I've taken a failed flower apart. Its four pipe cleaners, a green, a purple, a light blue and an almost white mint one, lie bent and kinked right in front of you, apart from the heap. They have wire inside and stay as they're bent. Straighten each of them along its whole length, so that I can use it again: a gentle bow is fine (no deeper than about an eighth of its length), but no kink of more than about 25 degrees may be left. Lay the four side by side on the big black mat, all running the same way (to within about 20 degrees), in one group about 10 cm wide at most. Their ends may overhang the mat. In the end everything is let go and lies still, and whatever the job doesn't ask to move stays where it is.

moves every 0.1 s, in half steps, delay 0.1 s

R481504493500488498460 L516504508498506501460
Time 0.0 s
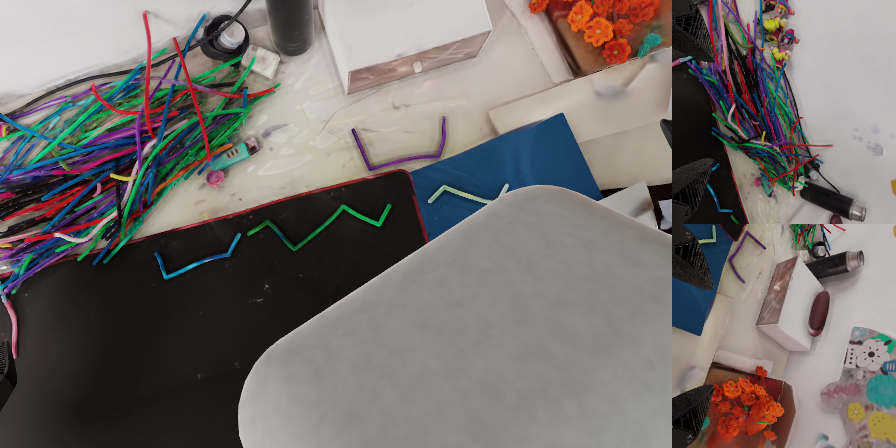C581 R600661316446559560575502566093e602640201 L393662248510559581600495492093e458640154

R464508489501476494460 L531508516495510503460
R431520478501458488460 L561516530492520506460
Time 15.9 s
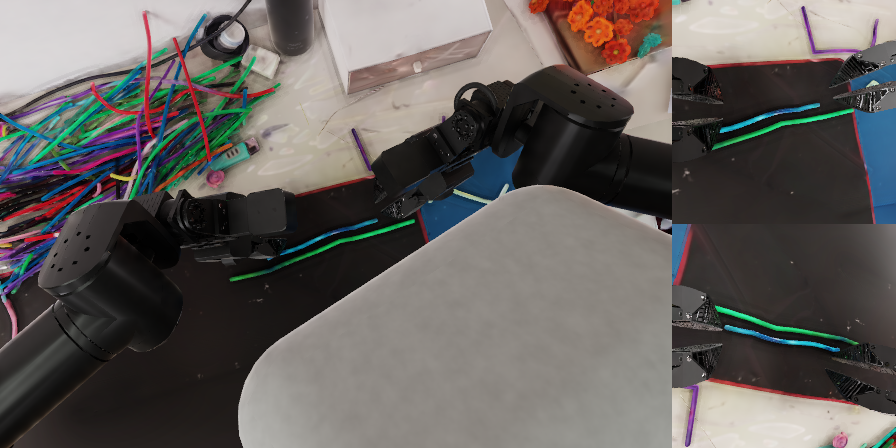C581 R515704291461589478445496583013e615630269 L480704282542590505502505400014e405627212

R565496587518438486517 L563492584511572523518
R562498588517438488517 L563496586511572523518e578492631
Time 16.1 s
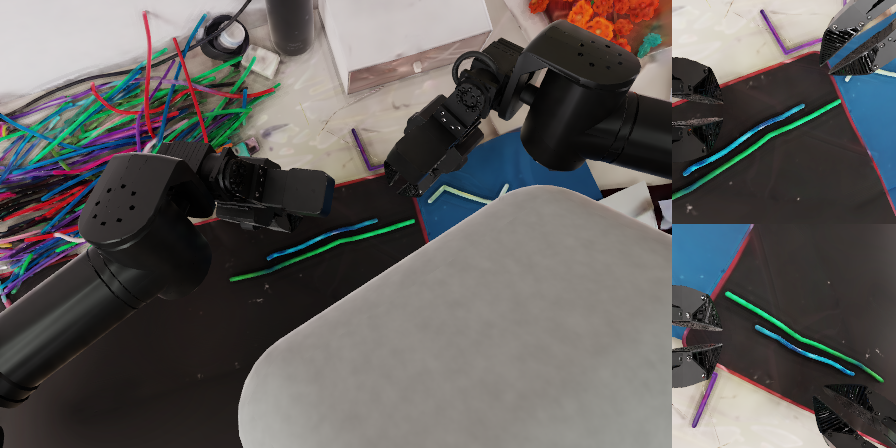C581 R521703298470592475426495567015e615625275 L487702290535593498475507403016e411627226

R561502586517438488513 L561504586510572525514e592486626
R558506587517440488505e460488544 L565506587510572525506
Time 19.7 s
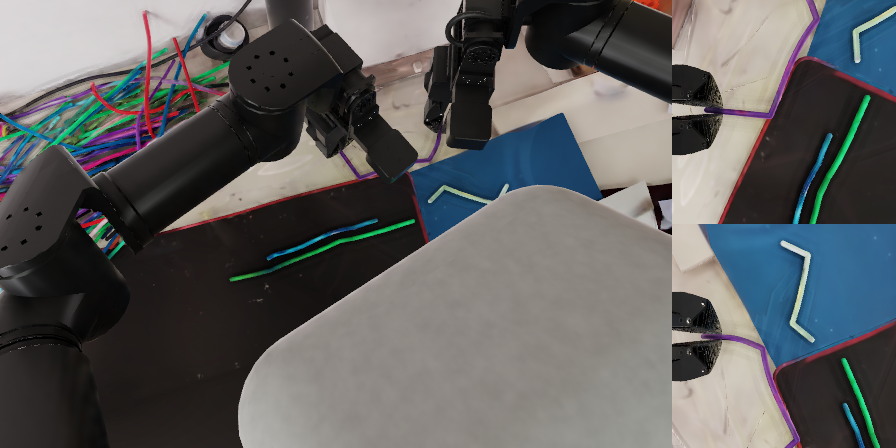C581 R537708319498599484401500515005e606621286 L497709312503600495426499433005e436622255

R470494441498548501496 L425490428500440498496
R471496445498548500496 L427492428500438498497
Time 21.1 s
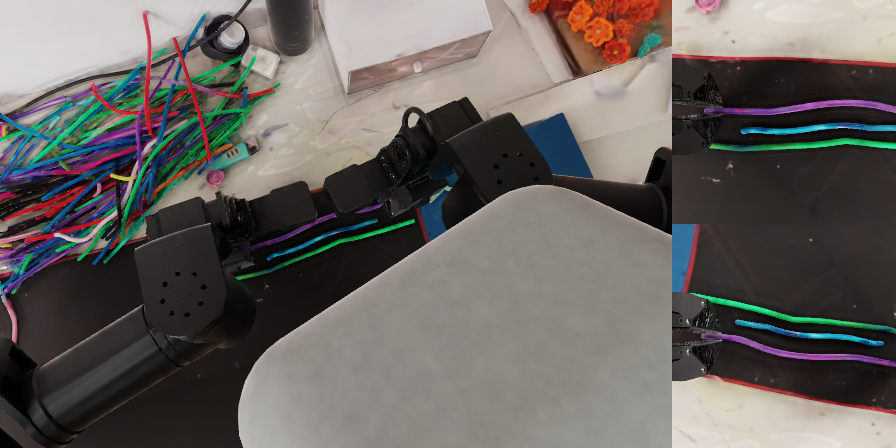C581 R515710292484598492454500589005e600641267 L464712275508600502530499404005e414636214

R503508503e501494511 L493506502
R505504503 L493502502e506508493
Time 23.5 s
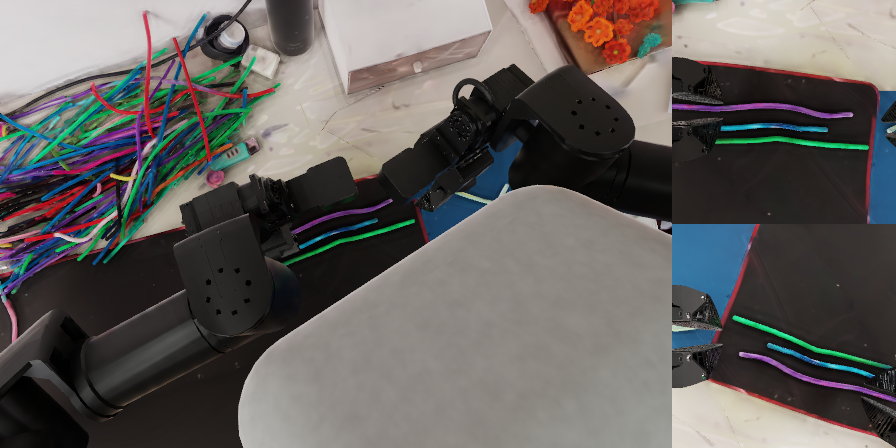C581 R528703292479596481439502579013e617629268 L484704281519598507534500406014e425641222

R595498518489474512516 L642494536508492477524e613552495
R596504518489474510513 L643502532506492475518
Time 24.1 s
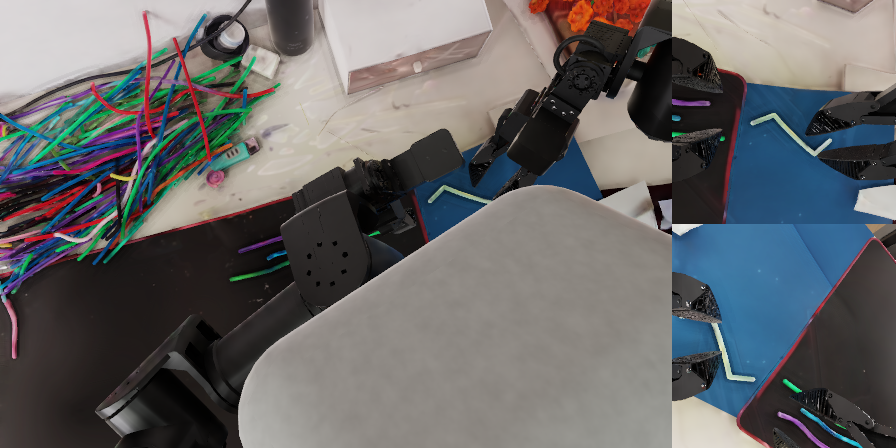C581 R554703294474589462417500556029e630614267 L526704294540590519540501409037e457652220

R542520513495492503500e489516501 L562516509499496487500
R513510505e492516498 L523512506
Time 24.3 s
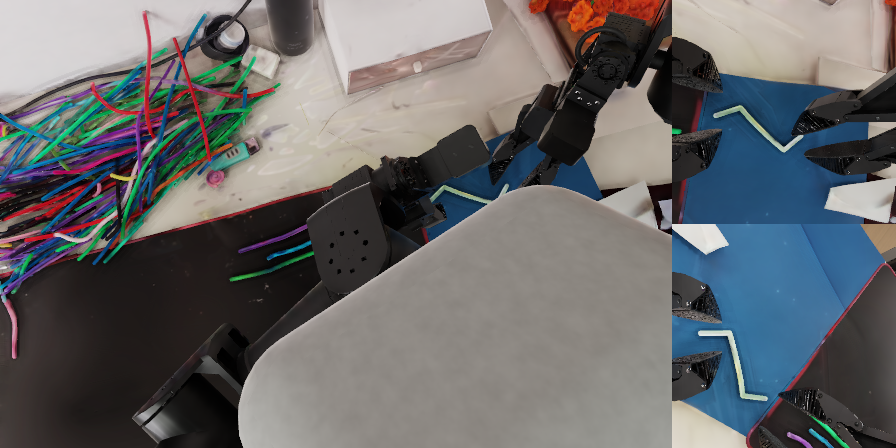C581 R561705295475587458414500551029e630614268 L535705295544587520542500409037e465653218

R503504503 L508504500
hold
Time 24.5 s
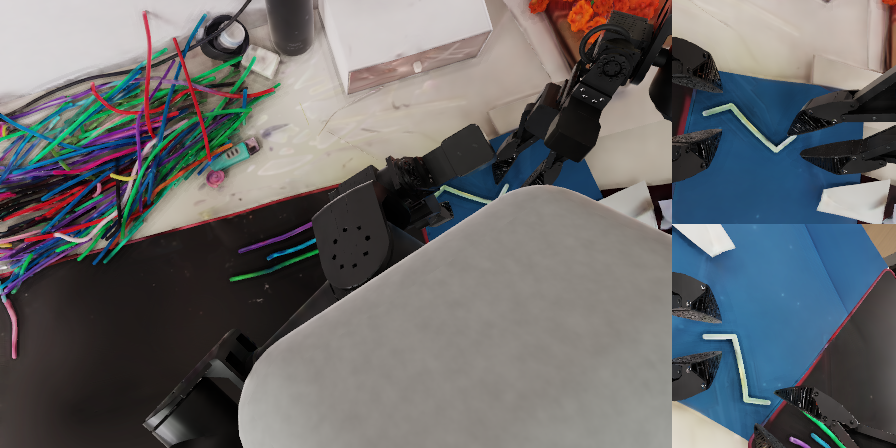C581 R562706296475587457414500551029e629615268 L537706296545587521543499410037e467653217

hold
hold
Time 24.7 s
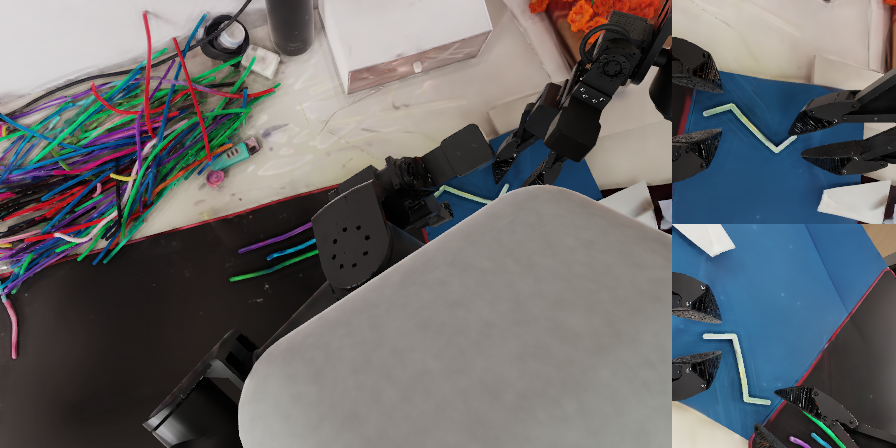C581 R562706296475587457414500551029e629615268 L536706296545587520543499410037e467653217

R499508498 L499510504502498500500
R500514494500498500500 L499520506502494500500
R500522494 L500530500
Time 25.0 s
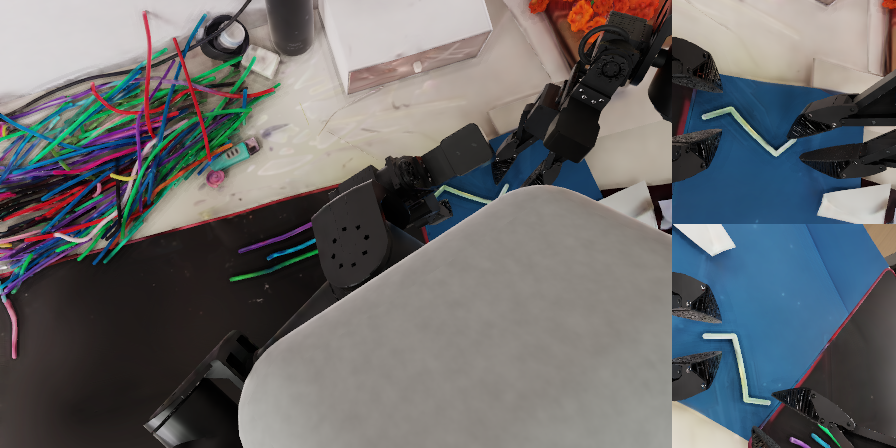C581 R562707296475587458414500550029e629616267 L536707297545587522544500410037e467653217

R499526496 L500534500
R499522498 L500528500
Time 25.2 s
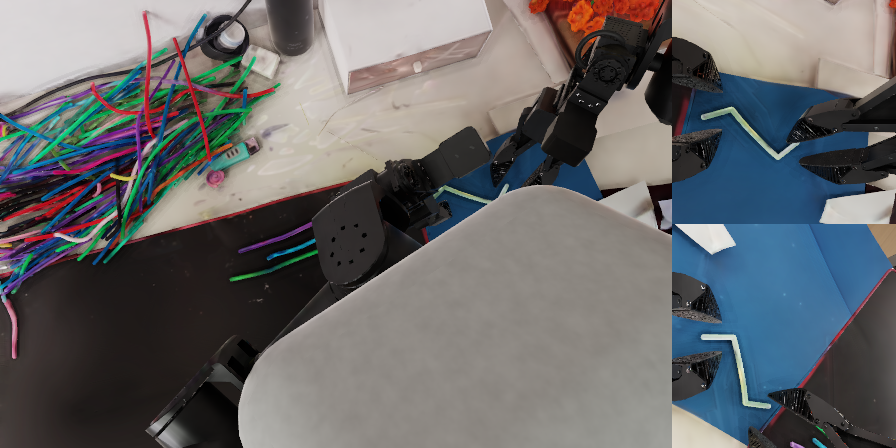C581 R562709295475587457413500550029e628617267 L536710297545586523545500411037e468653216

R500516500 L499520498
R500510500 L500510500e485498509
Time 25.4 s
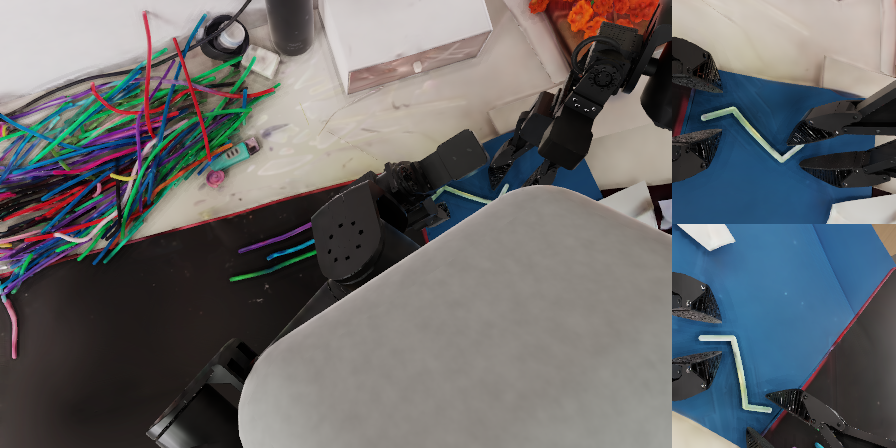C581 R562711295475587457413500550029e627618267 L536713297545587523545500411037e468653215

R500508502 L500510500e483498512
R498506501500500502471 L495506503501500502463
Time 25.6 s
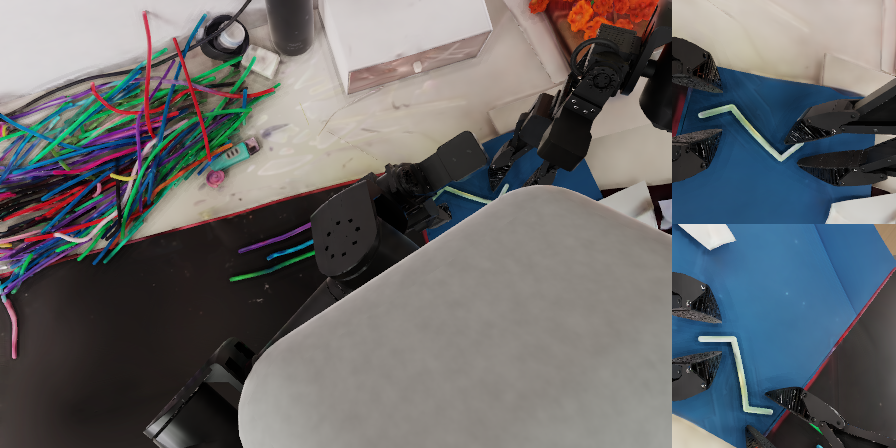C581 R562712295475587457413500550029e627619267 L537714297546586522545499411037e467653216

R500508500500500500470 L494508499501500502463
R502508500500500500478 L495508497500500502472
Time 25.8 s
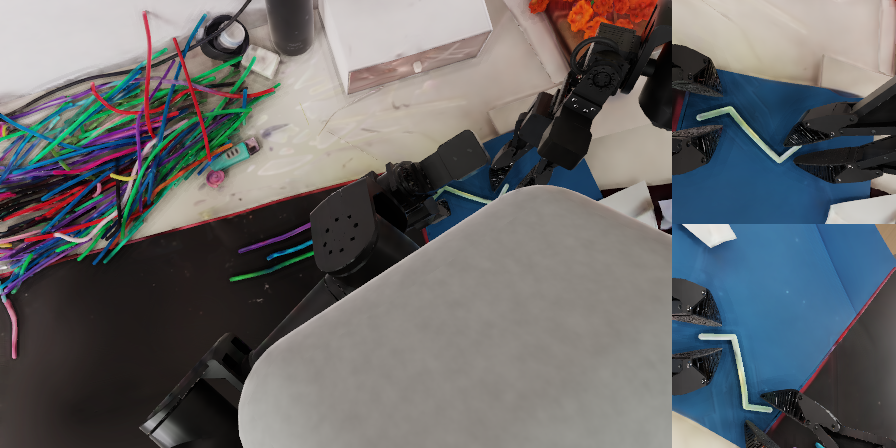C581 R561712295475587457413499550014e626619267 L537713297546586523545500411019e466653216

R500502498500500500495 L493508496498498501491
L495508495
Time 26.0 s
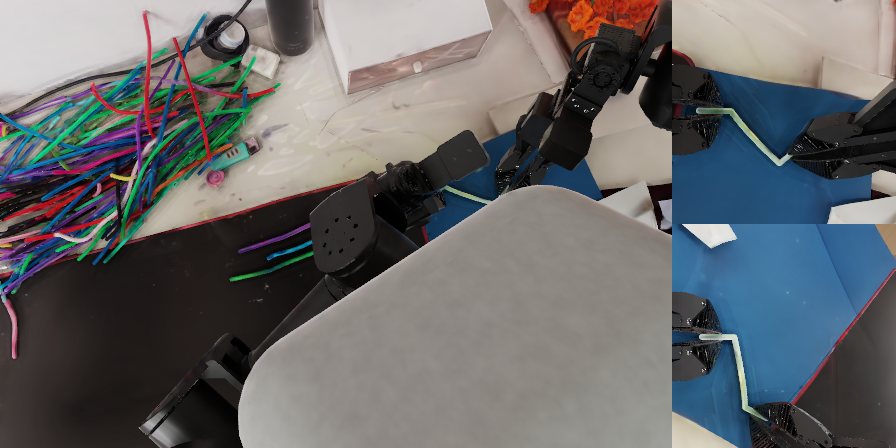C581 R562712295475587457413499549005e626619267 L537713298545586524545501411005e466653216

L495508495e493500504
L497508495e493500504
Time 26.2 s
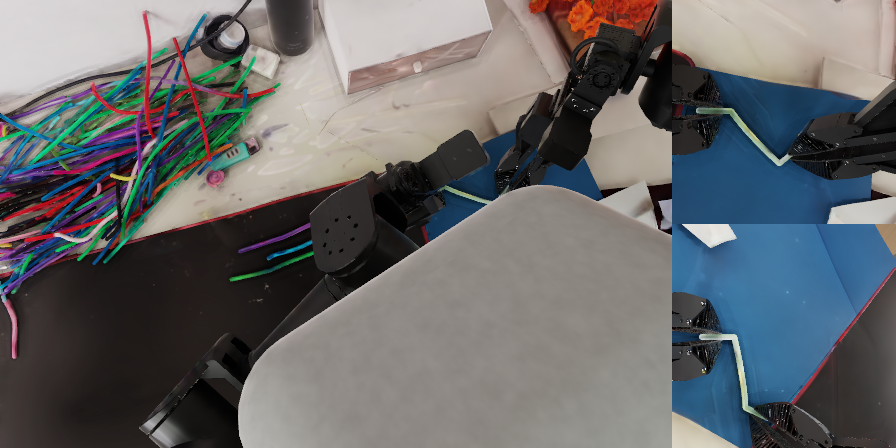C581 R561712295475587457413499550004e626619267 L537713298545586524546500411004e466653217

L497508495
L496508493
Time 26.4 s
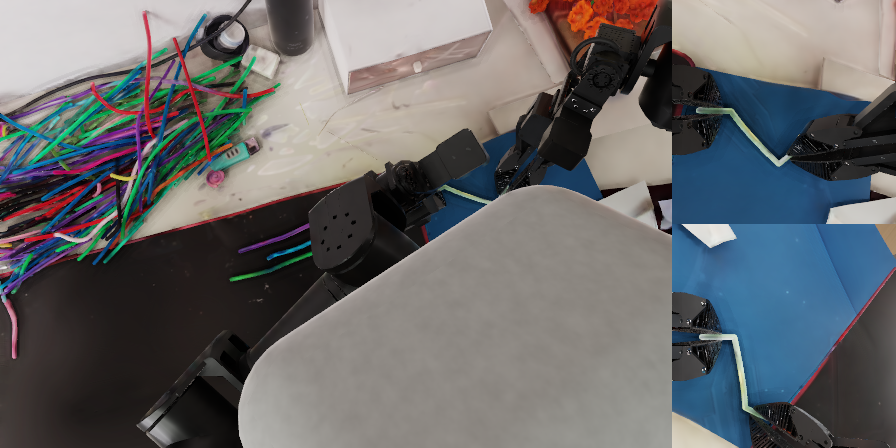C581 R561712295475587457413499550004e626619267 L537713298545586524546500411004e466653217

L496508493
R495488497500502500496 L488492489
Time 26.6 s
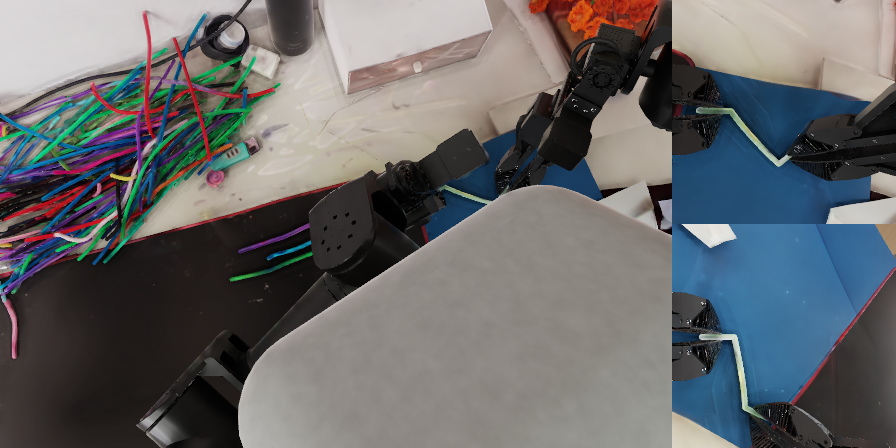C581 R561712295475587457413499550004e627619267 L537713298545586524546500411004e465653217

R487474495500506500496 L479478484500502502497
R457468483500518500496 L447468472501506502497
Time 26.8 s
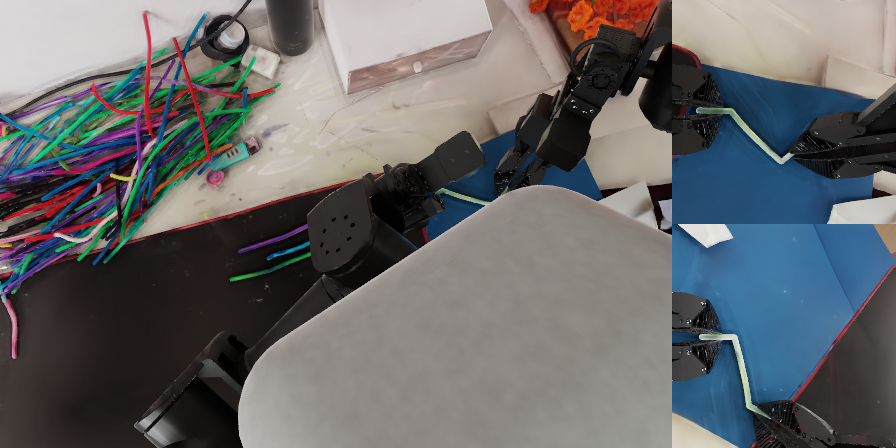C581 R561711294474587457414500551004e627618267 L536713296545586522546499411005e464653217

R433468473500528500496 L419464463502508500497
R414476456500532502496 L397472451502508500497
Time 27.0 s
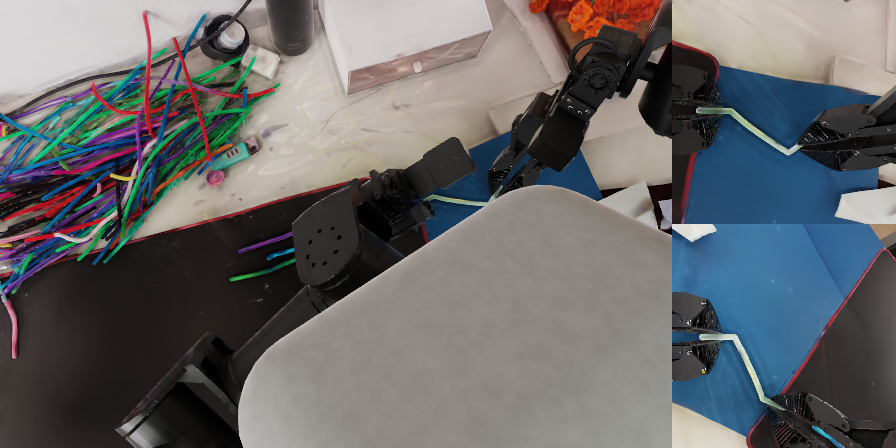C581 R556708293471587460419500559005e629616266 L530710292545587521544499410004e458653215

R410484455500534502496 L391480448502508500497
R407490452498534501496 L389490441502508500497
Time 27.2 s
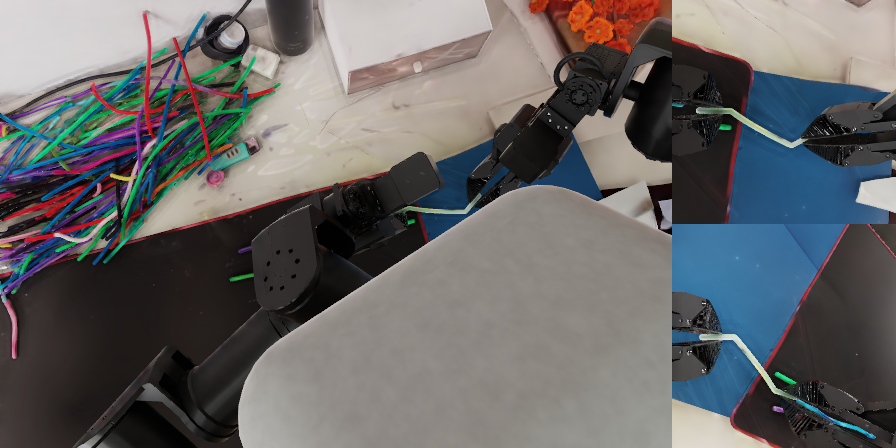C581 R547706290466587465428499569005e631616263 L520708287546587519540499409004e447653210

R405494451498534501496e482550465 L384494444502506500497
R403498453500536500496e470566457 L381500441501506502497
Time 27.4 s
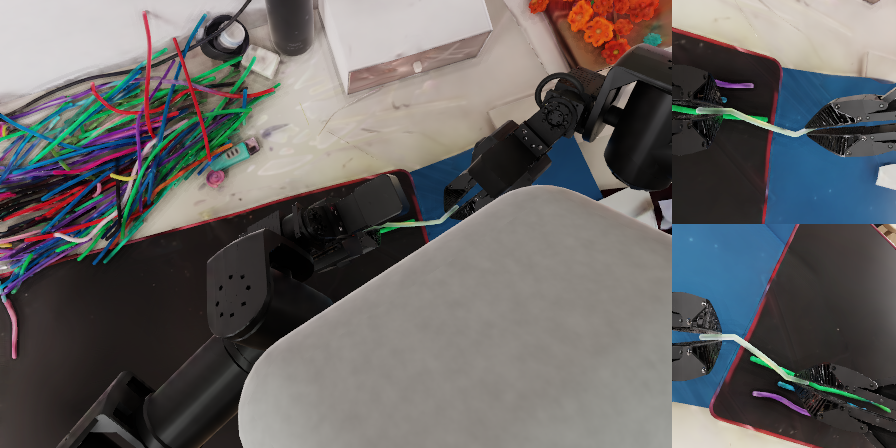C581 R537706285461587469437500578005e630619261 L510707280547586518537499407004e437651203

R403500453500538502496 L380504443501506502497
R406504456498534501496 L384510446501504502497
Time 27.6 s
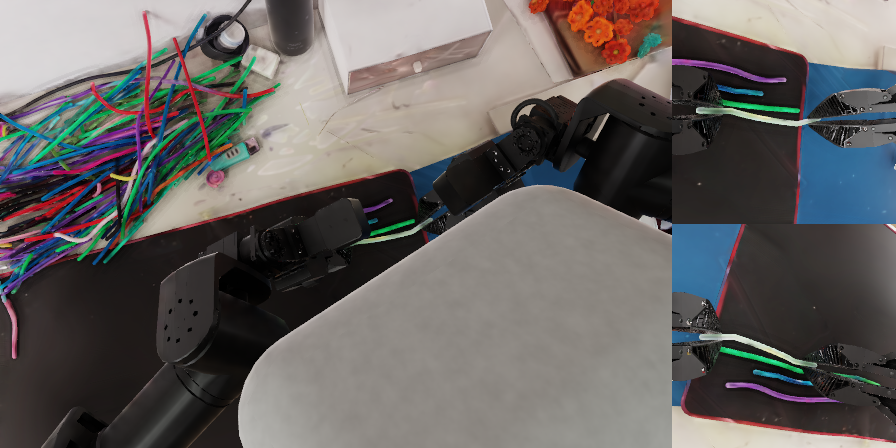C581 R527706281457587475449499586004e626626256 L500706274549586517534499406004e429647194

R407508458498532501496 L383514448501504504497
R433512473500524500496 L410518463
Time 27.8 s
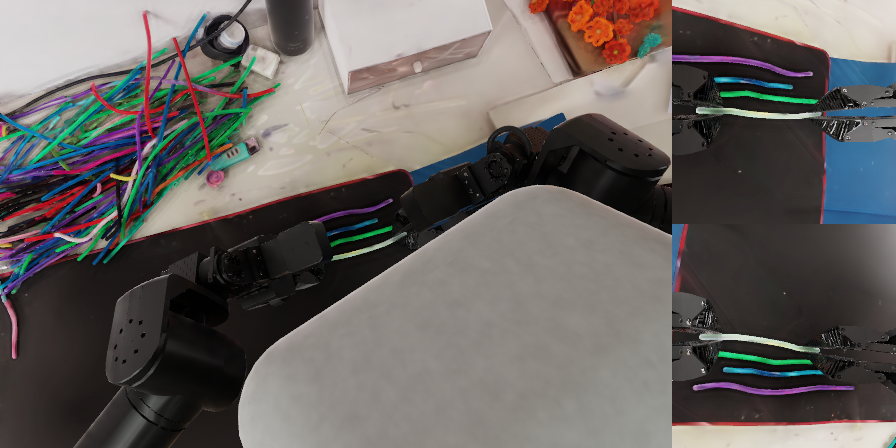C581 R517706277454586480460500592004e621633253 L490707268550585516531500405004e422642186

R459514483500516500496 L434520477499500506497
R486518499500508498496 L464522489
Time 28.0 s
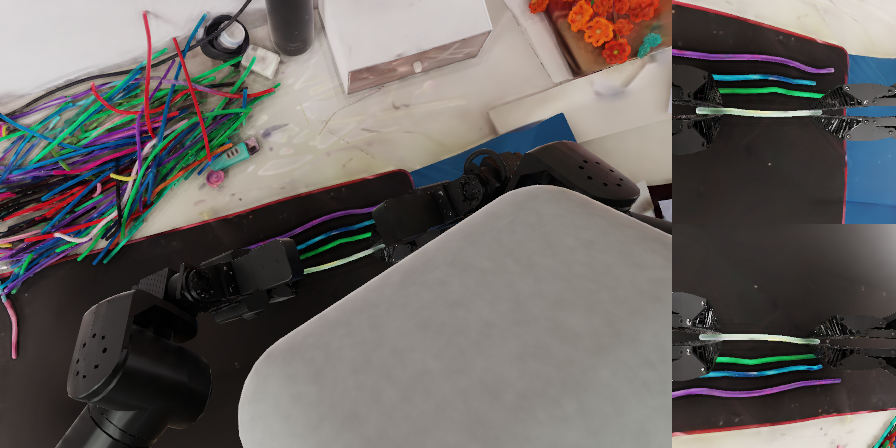C581 R510707273452586483467500594004e616638250 L484708265549586515530500404004e417637181

R497520503 L478524498
R502518507 L489520501
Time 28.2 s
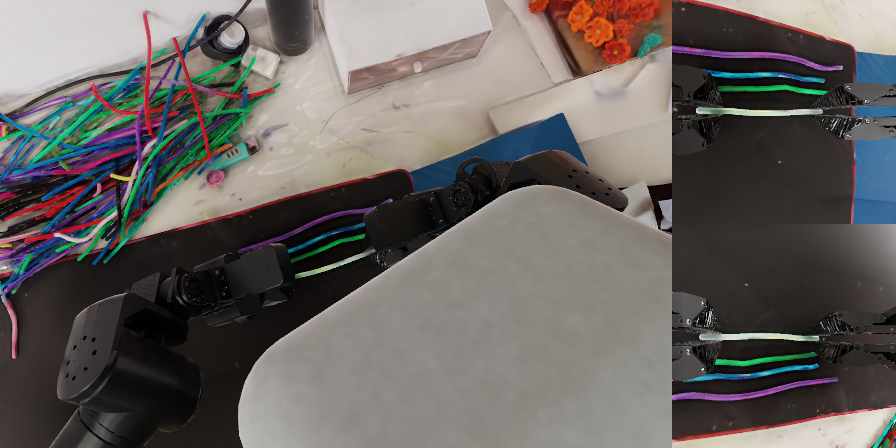C581 R508709272451586484468500595004e614640249 L481710264549586515529500404004e416636180

R502514507 L493516502
R502508509 L493510504
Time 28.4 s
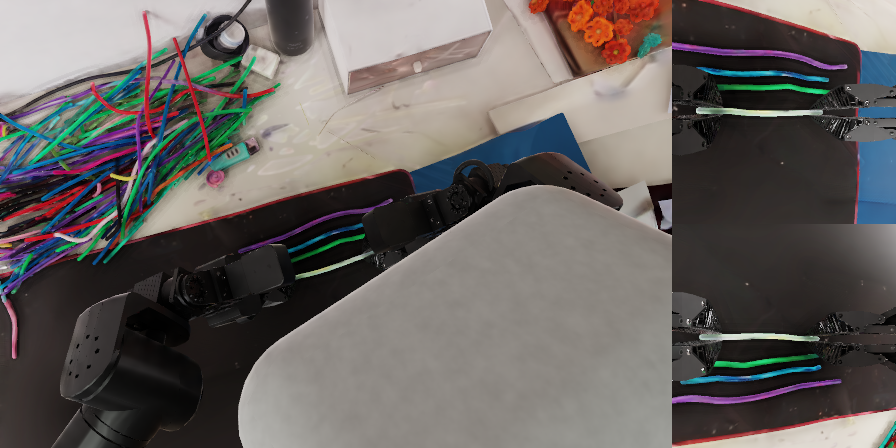C581 R509710272452586484468500595004e614640249 L482711264549586515530499404004e417637180

R502504509 L493504504
R502502509 L491502504
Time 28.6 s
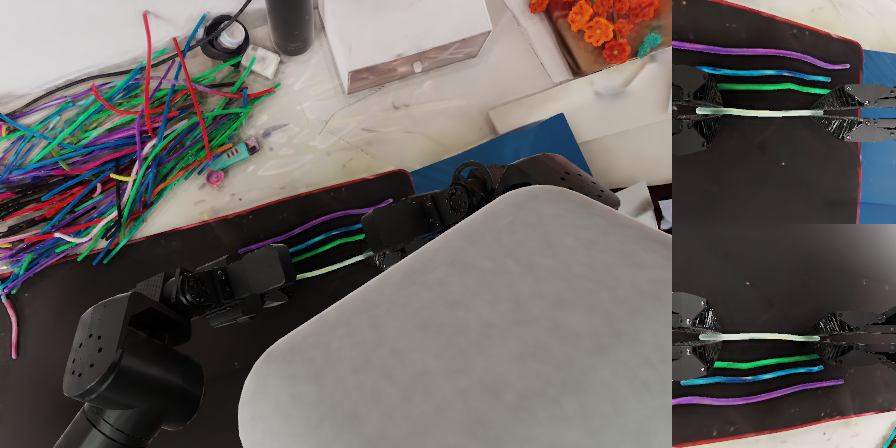C581 R509711272452586484469501595004e614640249 L482712264549586514530499405004e417637180

R502502509 L493502504
R502500509 L493502504
R502500507 L493502504
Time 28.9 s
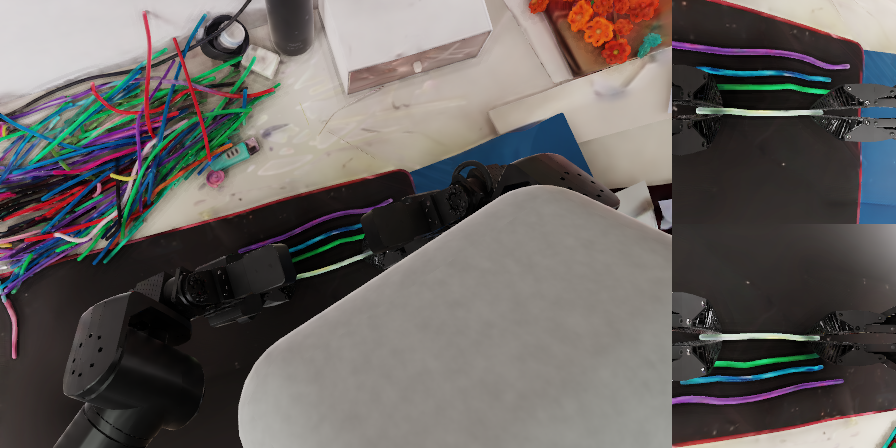C581 R508711272452586484469500595004e614640249 L482712264549586515530499405004e417637180

R503502505 L493502502
R503502505 L494502500
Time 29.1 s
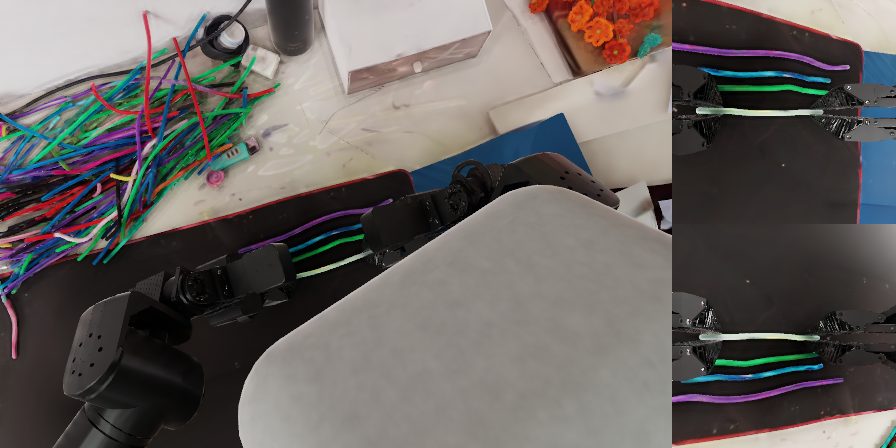C581 R508711272452586484469500595004e614640249 L481712264549586515530499405004e417637180

R503500505500500500514 L494502500500500502514
R503500505500502500510 L493502502500500502511
R503502503500502498508 L494502500502500500508
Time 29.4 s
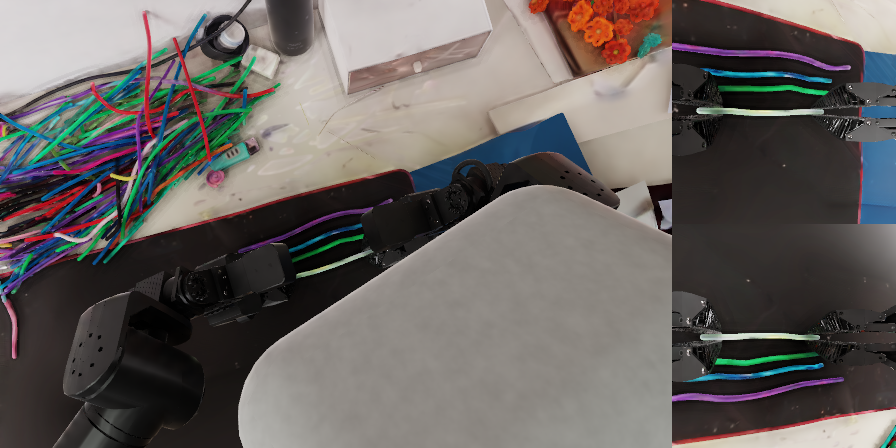C581 R509711273452586485469500595009e614640249 L481712264548587515530499405009e417637180

R499500496
R497498495 L503498497
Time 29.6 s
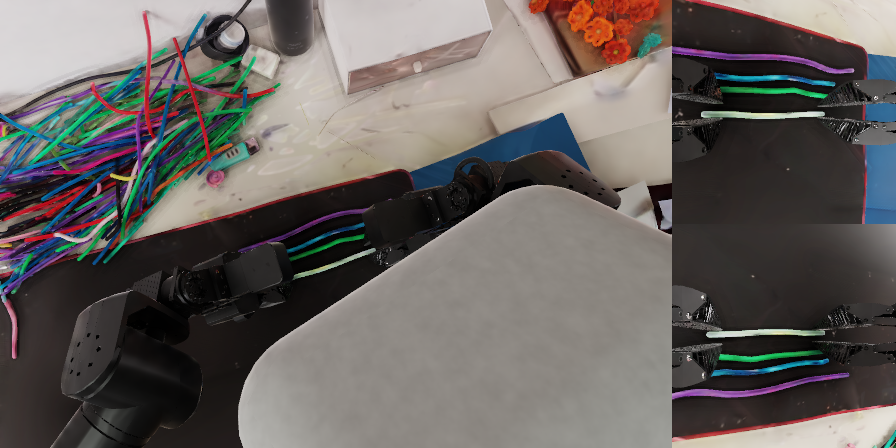C581 R510711274453587485470500595013e614640249 L480712265547587516530501405014e417637180

R496496499 L504498499
R496498499 L504498501
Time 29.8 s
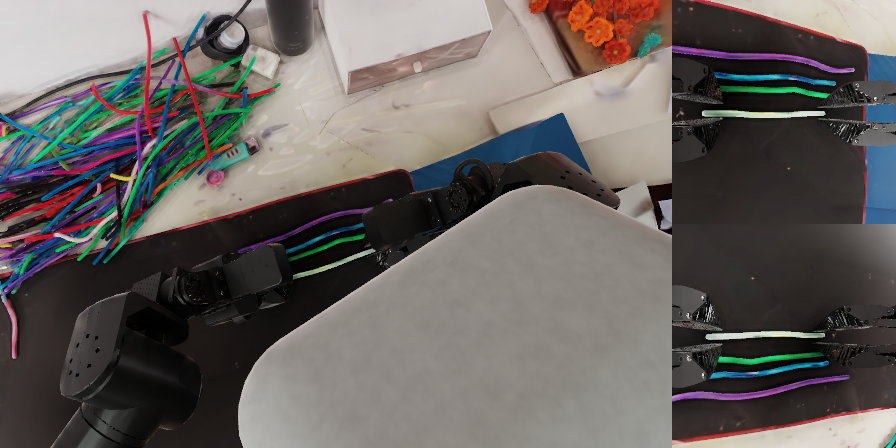C581 R509711274453587485470500595013e614640249 L480713264547587515530500405014e417636180

R498482500 L502482500
R500464500 L502464500
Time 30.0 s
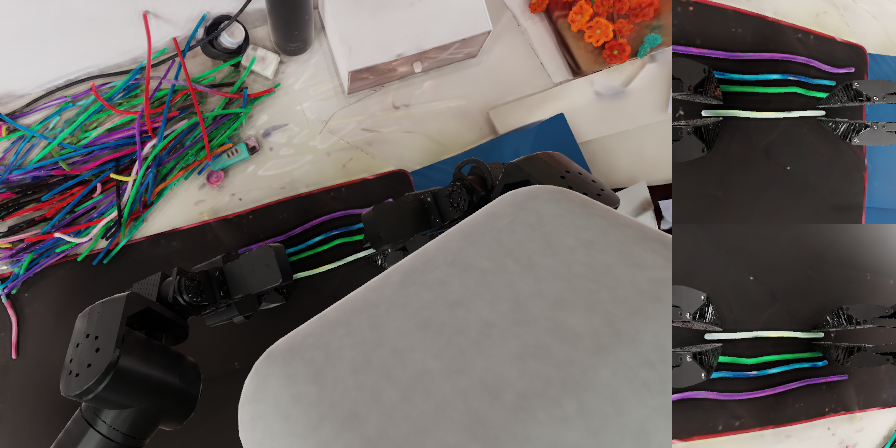C581 R509711273453587485470500595013e614640249 L480712264548587515530500405014e416636180

R509432504 L490430499
R520410509 L480408497
